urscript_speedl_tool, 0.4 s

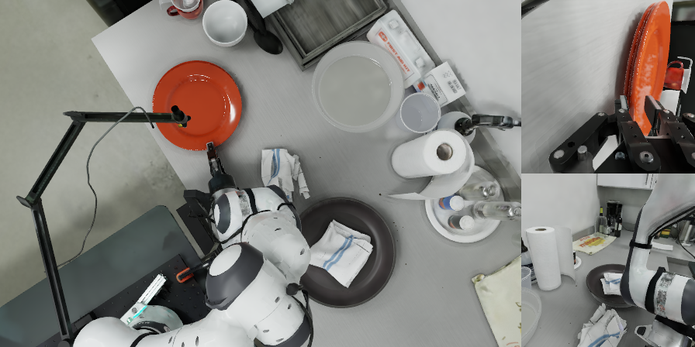R -142 1434 147, -27 50 82, -16 -87 47, 24. Camera 1473, 0 100 5, 100 0 0

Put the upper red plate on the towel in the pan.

speedl(in_tool([0.002, -0.001, 0.002, 0.00, 0.00, 0.00]), a=5)
rq_move(181)
